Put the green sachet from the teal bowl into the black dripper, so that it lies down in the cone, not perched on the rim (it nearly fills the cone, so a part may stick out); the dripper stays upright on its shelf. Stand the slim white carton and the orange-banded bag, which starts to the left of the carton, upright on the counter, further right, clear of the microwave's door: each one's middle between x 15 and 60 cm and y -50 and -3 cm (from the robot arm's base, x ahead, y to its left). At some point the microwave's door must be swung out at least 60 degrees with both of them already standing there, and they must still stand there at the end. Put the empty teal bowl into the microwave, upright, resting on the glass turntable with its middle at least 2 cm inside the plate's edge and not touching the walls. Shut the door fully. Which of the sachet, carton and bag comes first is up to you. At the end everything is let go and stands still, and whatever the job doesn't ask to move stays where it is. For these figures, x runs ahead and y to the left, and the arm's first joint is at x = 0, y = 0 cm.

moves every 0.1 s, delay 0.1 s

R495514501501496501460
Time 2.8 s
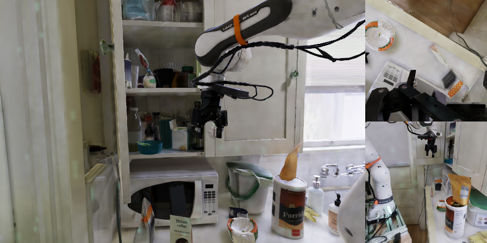C505 R524532413496600492419492441088e594464320

R490528503503492502460
R485541504504488503460
R488534503503490502460
R487535502503489502468
R486536504504488503478
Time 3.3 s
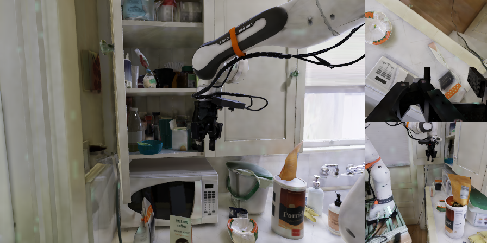C505 R520544414495600495425492434044e593464321

R484541504505486504488
R487532502504489503500
R487534502503489503500
R485535503504488504500
R483540504504486505500
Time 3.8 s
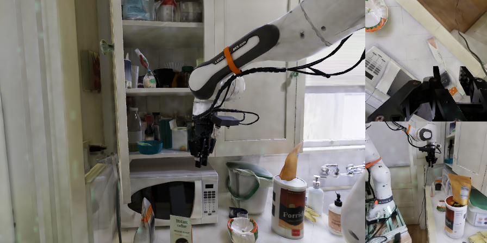C505 R516556416493600498435494425032e592464324

R486532502503489504500
R486534502503489504500
R484535503504488504500
R482540504504487505500
R486532503503490504500
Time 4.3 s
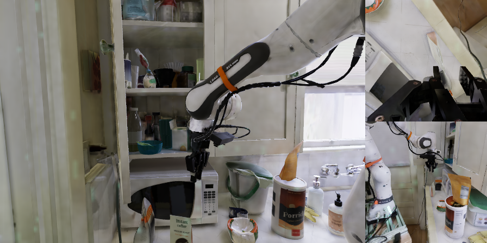C505 R511569417489599501446495416032e588463328

R486534503503490503500
R485536505503488504500
R483538505504487504500
R486532504503489504500
R488529504503491503500
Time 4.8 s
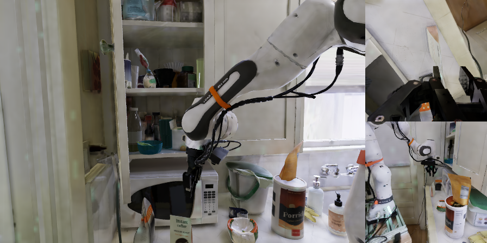C505 R506583418485599504458497409032e583464334

R489524504502492503500
R490521504502492503500
R491518504502493503500
R493515504502494503500
R494513503502495502500
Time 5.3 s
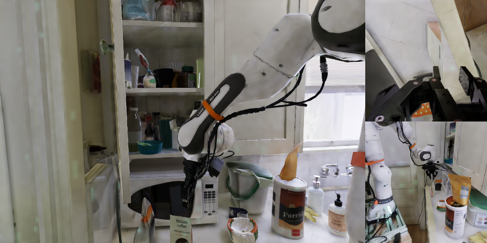C505 R503592418483598504467498406032e578465340

R495510503502496502500
R495509503502496502500
R495509502502496502500
R495509502502496502500
R496507502501497502500
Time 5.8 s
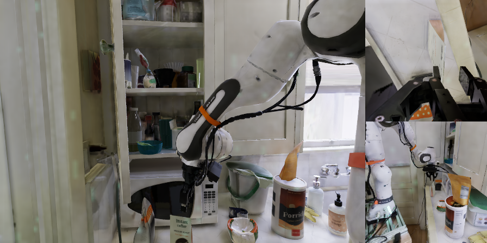C505 R502596419482598505471499404032e575466342

R497504502
R498501502
R498499502
R498499502
R498499502
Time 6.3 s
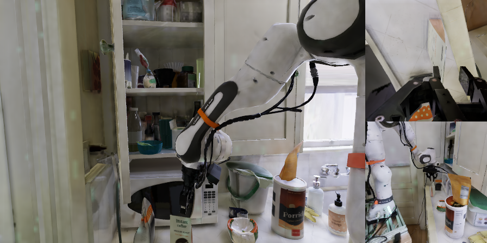C505 R501598419481598505473499404032e574466343

hold
hold
hold
hold
R498513501500501500500
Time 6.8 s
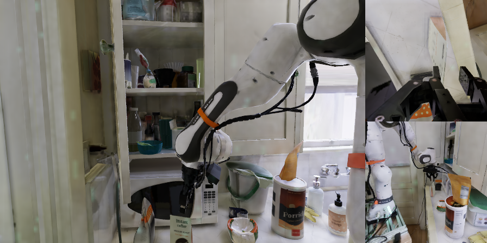C505 R501598419480598505473500404032e574466344

R495523502
R494530502500502500500
R495525501
R495522501
R495517502
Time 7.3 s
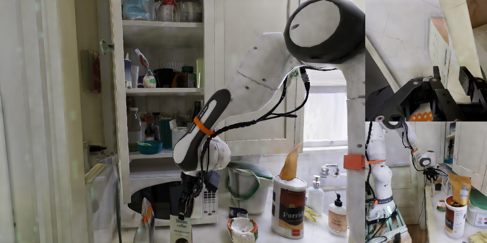C505 R500605420480598506471500404032e570468347

R494514502500501500500
R493512502
R492511502
R492510502
R491509502
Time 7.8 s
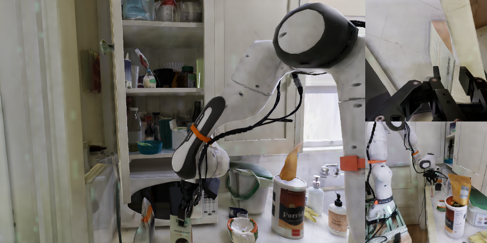C505 R500611420481598506470500404032e567470351

R491509502500501501500
R492507502
R493505502
R493502502
R493500502
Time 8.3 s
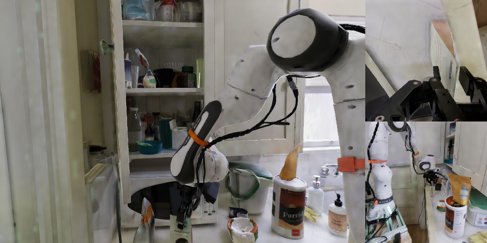C505 R499613420481598507470501405032e565471352

R493499501
R494499501
R495500500
R498500501
hold
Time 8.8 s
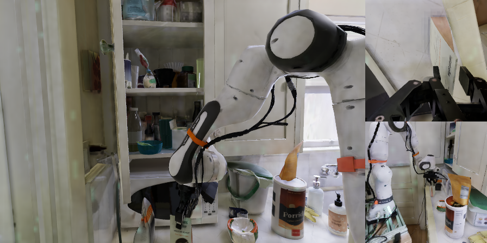C505 R497613420480598507470500405032e564471353

R502501501
R502500501
hold
hold
hold
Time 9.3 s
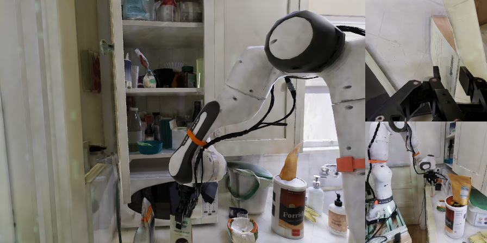C505 R497613421480598507469500405032e564471353

hold
R500500499499500499468
R500499499499500499468
R501499499499500499472
R501499499499500499482
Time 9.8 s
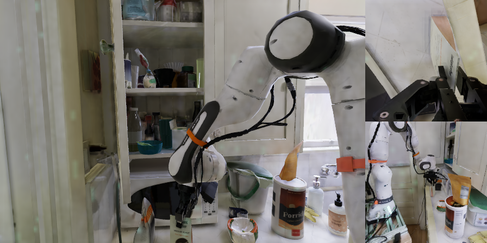C505 R497613421480598506470500405014e564471353

R503489501500501499491
R505477502500503500493
R514475508500510500493
R523476513500516500493
R532481516500521500493
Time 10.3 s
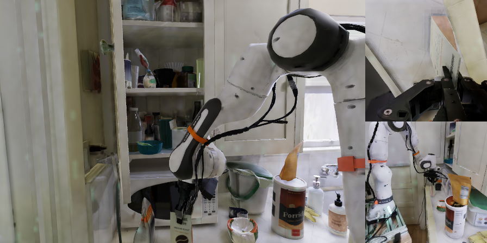C505 R498610422480598507465500406008e566471352

R537487516500523500493
R539491515500525500493
R539493514500525500493
R538493514501526500493
R537493515501526500493
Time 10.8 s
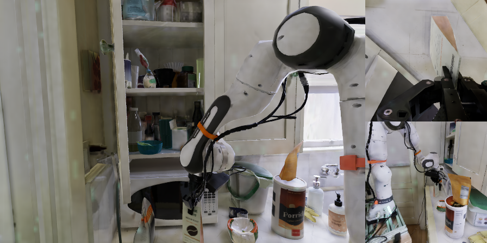C505 R509607431484598511439499421008e570469351

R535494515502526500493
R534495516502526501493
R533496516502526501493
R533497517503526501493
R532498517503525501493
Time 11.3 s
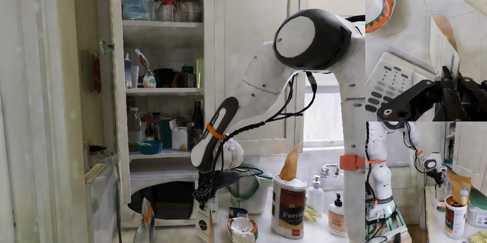C505 R522607439490598515417500445008e572469352

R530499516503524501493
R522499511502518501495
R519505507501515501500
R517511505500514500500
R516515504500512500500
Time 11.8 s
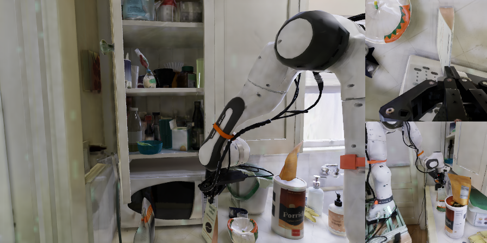C505 R530605446493598519405499467002e574469353

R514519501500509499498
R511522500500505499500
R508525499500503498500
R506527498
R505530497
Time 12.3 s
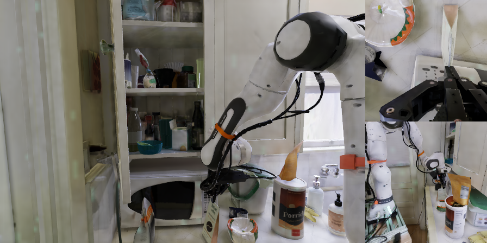C505 R532605448493598520403499475001e574469353

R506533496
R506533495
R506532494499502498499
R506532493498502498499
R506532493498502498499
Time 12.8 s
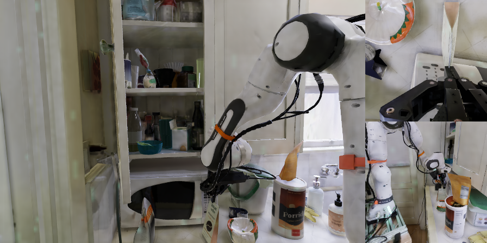C505 R532605449493597522403498475001e573469354

R506532492498502498499
R506532492498502498499
R506532492498501498499
R506532492498501498499
R506532491498501498499
R502527492497501498499
R498523492497501498499
R493519491497501498499
R488516491497501498499
R484514490497501497499
R484513491497501497499
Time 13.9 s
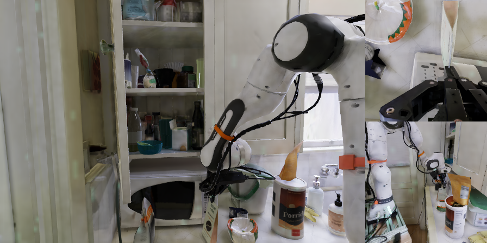C505 R531605449493597522403498476001e573469354

R486512492498501498499
R491512494
R493510494
R493509494
R492508494
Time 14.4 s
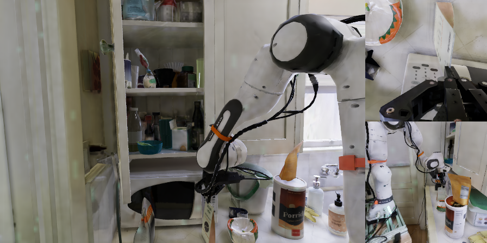C505 R527605448494597521403499477001e572470354

R492506495
R492505496
R494504496
R495504497
R495504497
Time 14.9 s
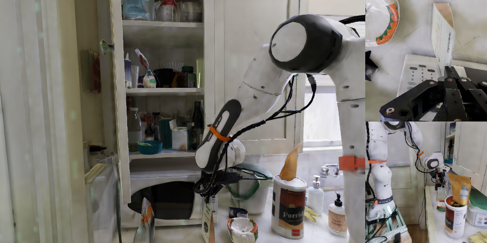C505 R525605447494598521403499477001e571470354

R496504497
R496504497
R496504497
R497504497
R498504498
R501503499
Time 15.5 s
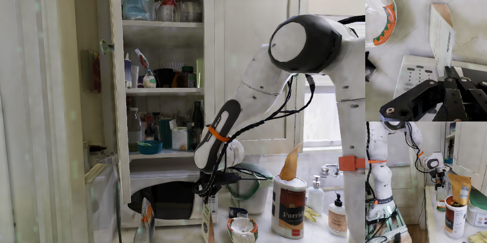C505 R524606446494598521403499477001e571470354

R502503500
R503503500
R503503500
R502501500500500499531
R500499500500500499531
R500498500500500499529
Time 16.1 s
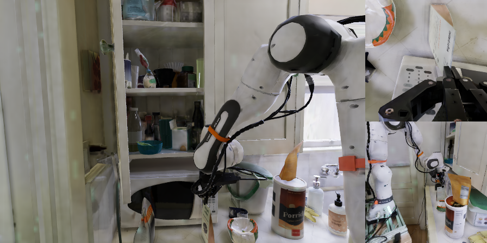C505 R524606446495598520403500477009e570470354

R498494502500500500519
R498492503501500501509
R498491503
R499492502
R499492502
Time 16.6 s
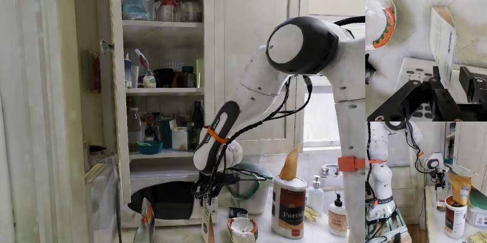C505 R524607446496598520403501477033e570471355

R499493501
R499494500
R500495499
R500496498
R500497498
